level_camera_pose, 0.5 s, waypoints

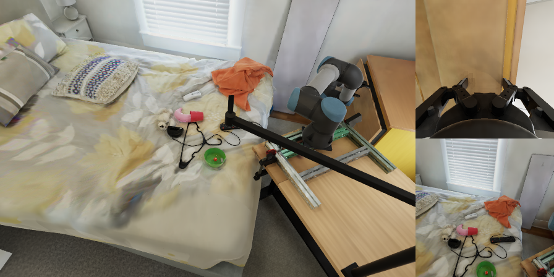R 1167 1086 1341, 93 29 -24, 27 -96 -10, 85. Camera 1056, 0 77 63, 100 0 0
R792772585593529476527404490085

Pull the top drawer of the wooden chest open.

R789769586586546478544411487085
